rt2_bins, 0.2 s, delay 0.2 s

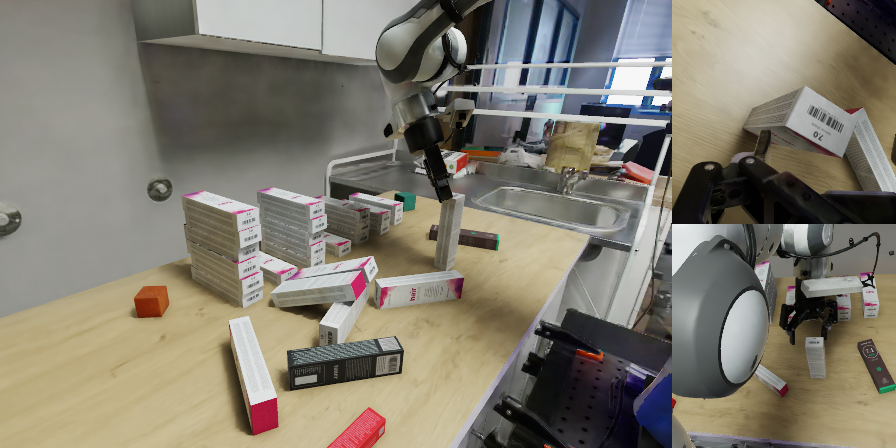R 430 -109 154, -51 8 -86, -42 84 34, 88. Camera 135 569 365, 62 -70 -35, -75 -66 2

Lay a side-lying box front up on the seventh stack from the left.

0 123 128 118 99 153 105 0
